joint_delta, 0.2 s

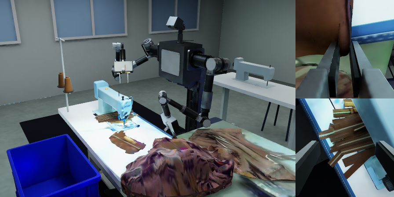R joints 150 -67 -108 -115 77 130 3, 372 -231 279, 17 34 -92, 88 -47 -1, 50. L joints -97 -88 118 -117 -18 140 -30, 307 339 26, -34 5 -94, -17 -99 1, 8. Camera 1343 1538 869, -53 -78 -34, -83 56 0

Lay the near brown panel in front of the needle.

R501497498500498499503499 L489481504484500534485492
